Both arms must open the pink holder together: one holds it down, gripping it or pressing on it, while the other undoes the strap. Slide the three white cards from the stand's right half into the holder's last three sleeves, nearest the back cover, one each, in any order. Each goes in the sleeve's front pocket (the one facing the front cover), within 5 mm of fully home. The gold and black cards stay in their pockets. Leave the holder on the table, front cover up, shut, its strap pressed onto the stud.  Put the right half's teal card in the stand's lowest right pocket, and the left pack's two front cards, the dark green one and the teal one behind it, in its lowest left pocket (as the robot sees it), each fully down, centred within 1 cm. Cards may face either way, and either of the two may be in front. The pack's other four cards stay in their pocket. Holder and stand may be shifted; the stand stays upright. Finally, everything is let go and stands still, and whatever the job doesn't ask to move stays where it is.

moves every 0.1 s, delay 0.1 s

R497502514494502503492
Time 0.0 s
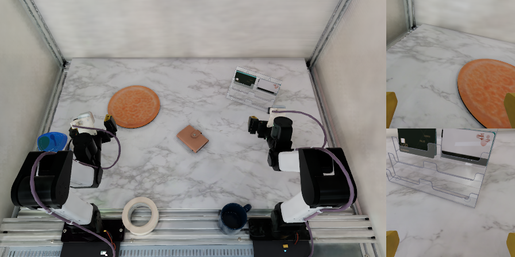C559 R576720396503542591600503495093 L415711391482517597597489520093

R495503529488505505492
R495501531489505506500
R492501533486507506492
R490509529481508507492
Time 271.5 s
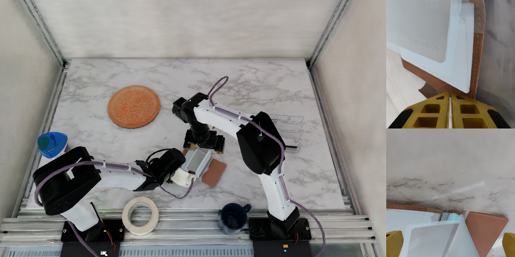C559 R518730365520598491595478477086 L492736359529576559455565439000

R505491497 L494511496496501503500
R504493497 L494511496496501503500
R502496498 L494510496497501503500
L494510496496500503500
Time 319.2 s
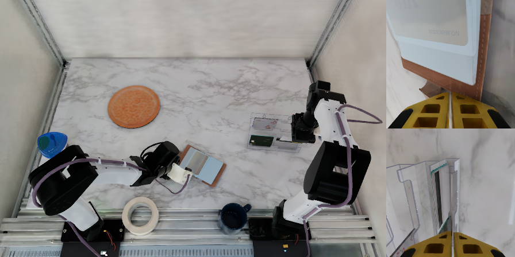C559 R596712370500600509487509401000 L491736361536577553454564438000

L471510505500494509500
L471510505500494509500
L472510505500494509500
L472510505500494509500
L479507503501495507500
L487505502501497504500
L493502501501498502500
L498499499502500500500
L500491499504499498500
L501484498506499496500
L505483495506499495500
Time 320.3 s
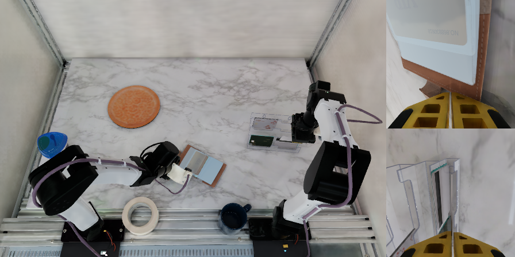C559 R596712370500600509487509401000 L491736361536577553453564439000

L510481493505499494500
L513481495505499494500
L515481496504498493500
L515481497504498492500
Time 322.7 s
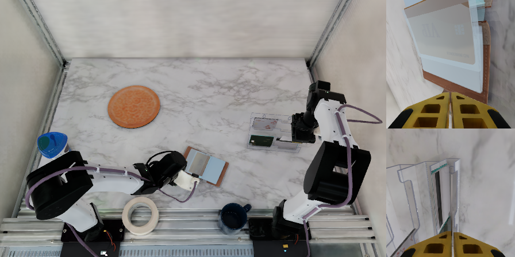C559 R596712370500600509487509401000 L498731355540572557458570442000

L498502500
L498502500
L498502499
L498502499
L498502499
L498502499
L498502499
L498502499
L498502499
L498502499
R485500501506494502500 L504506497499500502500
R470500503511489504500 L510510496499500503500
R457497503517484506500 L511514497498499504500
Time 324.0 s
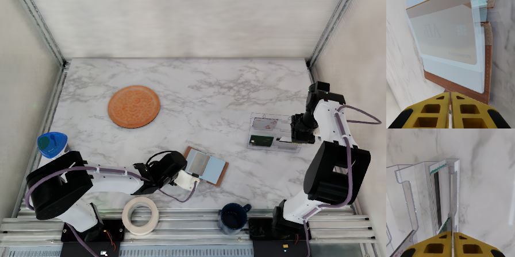C559 R595714369500600509489509401000 L498731355540571557458570442000

R450488509522482508500 L511516498498499504500
R449485511525481509500 L507513502499498504500
R448487512524481510500 L504512503499497504500
R447489511524480511500 L504509503499497503500
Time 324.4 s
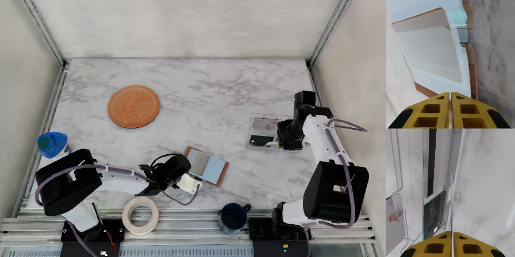C559 R582715367493597522505522403000 L500735353539574555455567442000

R447488511524480512500 L503509502499498503500
R447487510524480512500 L502509500499499503500
R447486510524479512500 L501509500499499503500
R447487509524479513500 L501509500499499503500
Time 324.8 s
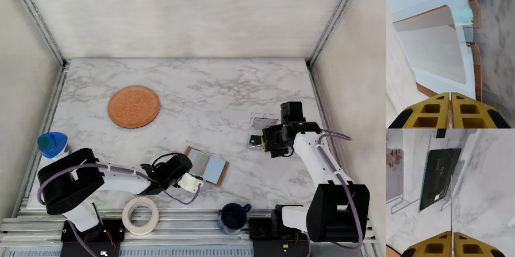C559 R567716366480592535521539410000 L501735354538574556455568442000

R447488508524478513500 L502509500499499503500
R448488506524478514500 L501509499498499503500
R448487506525477514500 L500509498498499502500
R450486505525477515500 L499509497498500502500
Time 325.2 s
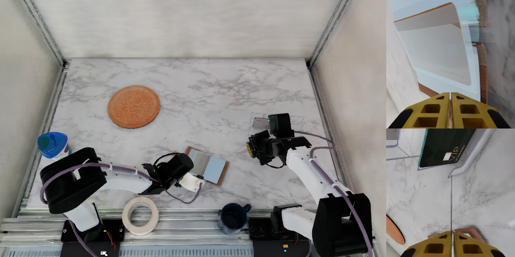C559 R554719364465584542533553422000 L501735355537573557455568442000

R451485504526477515500 L498509496497500502500
R452485498526476516500 L498509496497500502500
R453484493526476516500 L498509496497500502500
R456483489526476516500 L498508496497501502500
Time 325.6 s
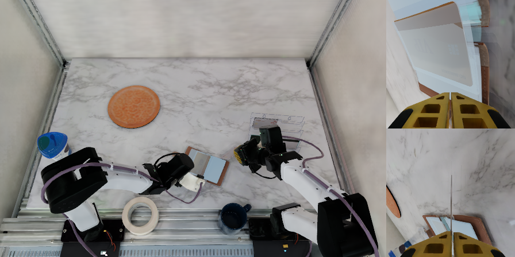C559 R542724360449574544542566438000 L501735355537573558456568442000

R460480489525478515500 L498508496497501502500
R465477491523481515500 L498509496497501502500
R470475493521483514500 L498509496497501502500
R474476494518485512500 L498508496497501502500
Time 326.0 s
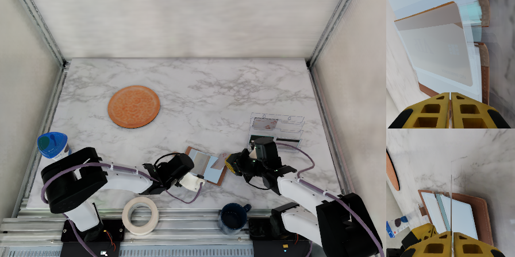C559 R534727354436563543545577454000 L501735355537573558456568442000

R478477494516487511500 L498509495497501502500
R480477495515489510500 L498509496497501502500
R482479495514490509500 L498509496497501502500
R482479495513490509500 L498508496497501502500
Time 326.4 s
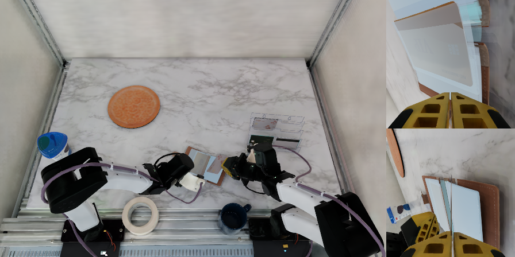C559 R531727351430557543544582463000 L501735355537573558456568442000

R483479496512490509500 L498508496497501502500
R484480496512490508500 L498509496497501502500
R485481496511491508500 L498508496497501502500
R486482497509492507500 L498508496497501502500
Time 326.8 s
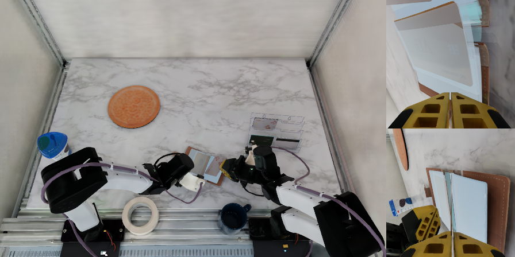C559 R529727349426553542543585469000 L501735355537573558456568442000

R488483499508493506500 L498508496497501502500
R489483500507494506500 L498508496497501502500
R489484500507494506500 L498509496497501502500
R489484499506494505500 L498509496497501502500
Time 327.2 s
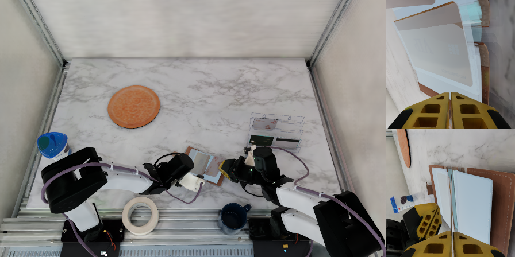C559 R528726349425551542543586472000 L501735355537573558456568442000

R491486499505495504500 L498508495497501502500
R494490500504496503500 L498508496497501502500
R497491502504498502500 L498509496497501502500
R498493502503499502500 L498508496497501502500
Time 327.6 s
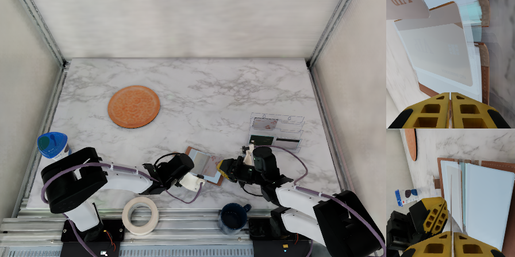C559 R526724348421547540541588477000 L501735355537573558456568442000

R500496502 L498508495497501502500
R500497502 L498509495497501502500
R501498502 L498509496497501502500
R501499502 L498509496497501502500
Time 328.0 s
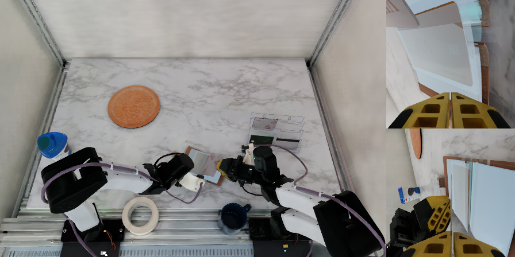C559 R526723348420545540540589479000 L501735355537573558456568442000

R501500502 L498508496497501502500
L498509495497501502500
L498508495497501502500
R503502502501499502500 L498509496497501502500
R504503503502497505500 L498509496497501502500
R506505503502495506500 L498508496497501502500
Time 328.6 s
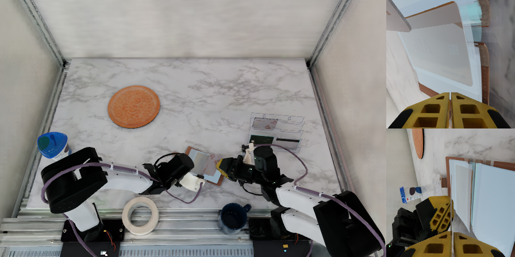C559 R526722349420544541539590480000 L501735355537573558456568442000

R504505498502495505500 L498509496497501502500
R501501495502496503500 L498509495497501502500
R499499495502497502500 L498508496497501502500
R500502495 L498508496497501502500
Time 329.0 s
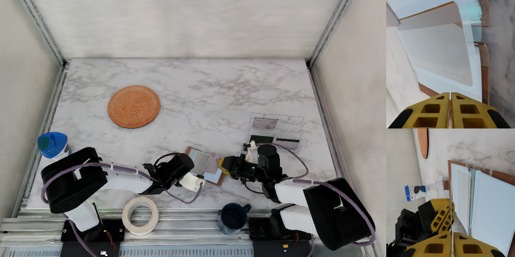C559 R527722350417539539535592483000 L501735355537573558456568442000

R501504495 L498508496497501502500
R501506495 L498509495497501502500
R501506496 L498508496497501502500
R501504498 L498508496497501502500
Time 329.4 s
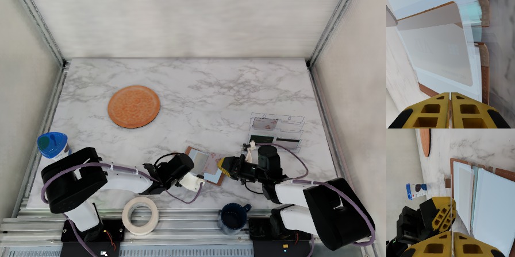C559 R527722349416538539535592484000 L501735355537573558456568442000

R501503499 L498508495497501502500
R501502499 L498509495497501502500
R501502499 L498509496497501502500
R501502500 L498508496497501502500
R501502500 L498508496497501502500
L498509495497501502500
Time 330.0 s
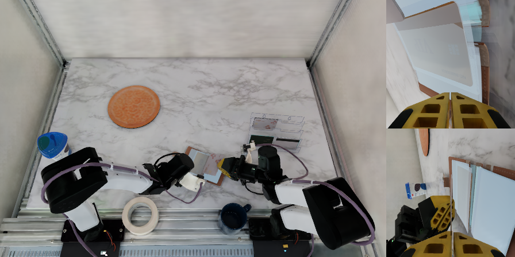C559 R527723349416539538535592484000 L501735355537573558456568442000

L498509496497501502500
L498508496497501502500
R500503500498500500500 L498508495497501502500
R500506500497500499500 L498508495497501502500
R500508500496500499500 L498509495497501502500
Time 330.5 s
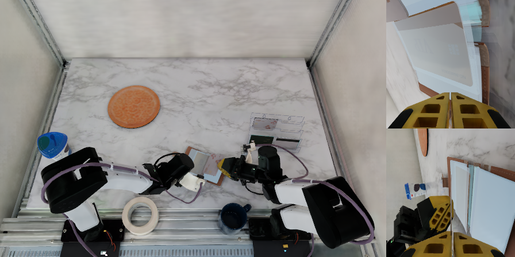C559 R527724349416539538535592482000 L501735355537573558456568442000

R499506501497500499500 L498508496497501502500
R499505502497500499500 L498509496497501502500
R498504503498500499500 L498509495497501502500
R498501504 L498508495497501502500
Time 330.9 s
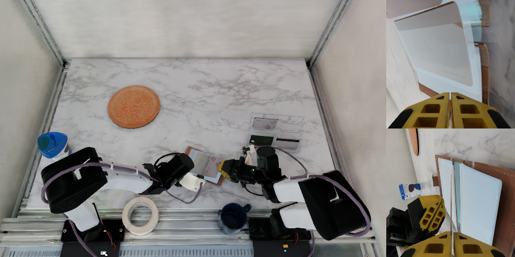C559 R528727348417543536537590477000 L501735355537573558456568442000

R498498505 L498508496497501502500
R498495506 L498509496497501502500
R498494506 L498509495497501502500
R497494506 L498509495497501502500
R497494506 L498509496497501502500
R498495506 L498509496497501502500
